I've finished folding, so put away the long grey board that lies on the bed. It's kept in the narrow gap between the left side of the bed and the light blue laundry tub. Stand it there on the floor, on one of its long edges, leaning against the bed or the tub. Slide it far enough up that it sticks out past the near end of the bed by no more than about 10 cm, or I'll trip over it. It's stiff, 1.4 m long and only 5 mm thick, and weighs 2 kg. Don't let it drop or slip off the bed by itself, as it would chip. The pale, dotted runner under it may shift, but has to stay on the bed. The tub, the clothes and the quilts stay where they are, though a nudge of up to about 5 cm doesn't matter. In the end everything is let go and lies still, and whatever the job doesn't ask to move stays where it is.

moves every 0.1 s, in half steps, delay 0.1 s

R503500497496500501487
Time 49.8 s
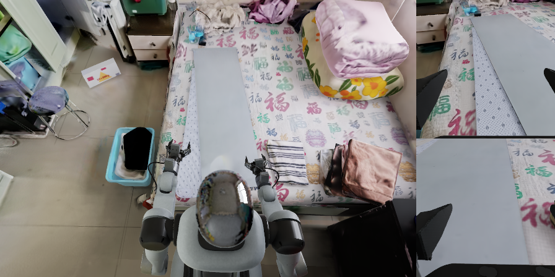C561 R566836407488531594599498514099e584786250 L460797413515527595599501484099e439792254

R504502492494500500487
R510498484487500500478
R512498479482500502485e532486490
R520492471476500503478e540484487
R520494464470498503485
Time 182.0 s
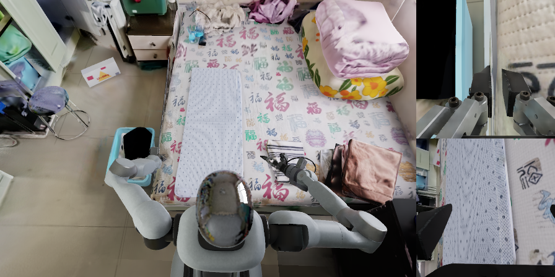C561 R579825394444555562564577490099e643735275 L407879424487583554599516499013e399740338

hold
hold
L500494500
L499490498
L499478496
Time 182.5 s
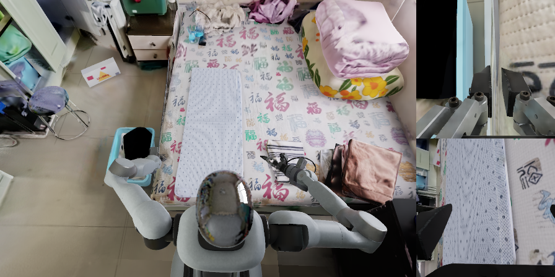C561 R579825394444555562564577490099e643735275 L406878424487583554599516499013e397738337

L500470492
L500456487499500503512
L504448480498500501512
L507436470499500498518
L505428463499500498512
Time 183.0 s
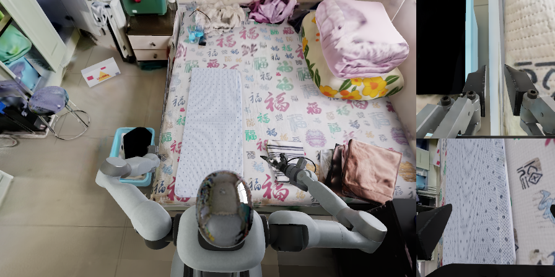C561 R579825394444555562564577490099e643735275 L405866421485583554599517500026e390729333

L506420452499502498517
L510412446499502498512
L509412441499502498514
L514412443499502496509
L512424450499502496506
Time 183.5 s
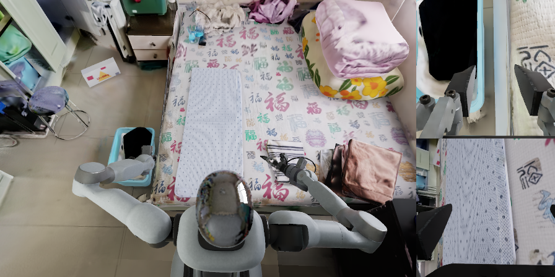C561 R579825394444555562564577490099e643735275 L403842407486583554599517500048e377715318

L511434461
L508456472
L507472481
L505488490
L503496495
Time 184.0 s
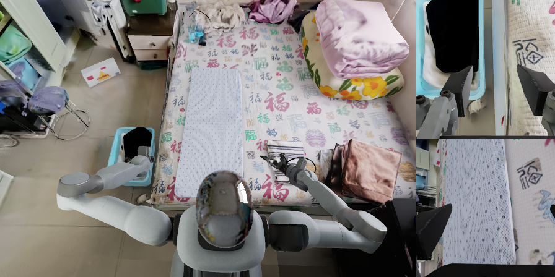C561 R579825394444555562564577490099e643735275 L403834402487583554599516500049e372711308

hold
hold
hold
hold
hold
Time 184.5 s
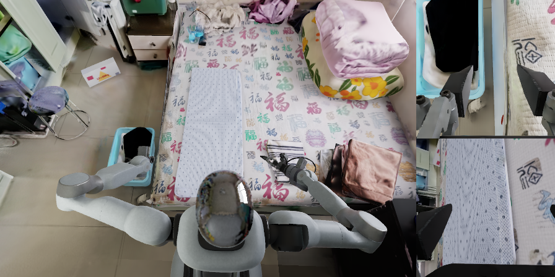C561 R579825394444555562564577490099e643735275 L404834402487583554599516499049e372710308

hold
hold
hold
hold
hold
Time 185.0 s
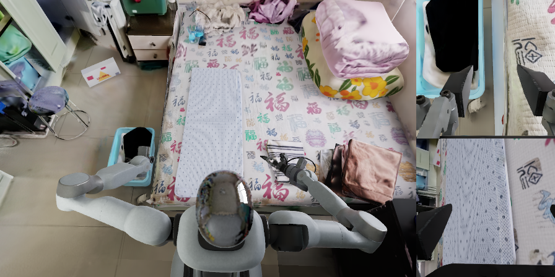C561 R579825394444555562564577490099e643735275 L404834402487583554599516499049e372710308

hold
hold
hold
hold
hold
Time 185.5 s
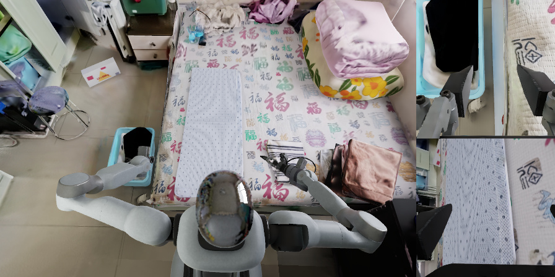C561 R579825394444555562564577490099e643735275 L404834402487583554599516499049e372710308

done
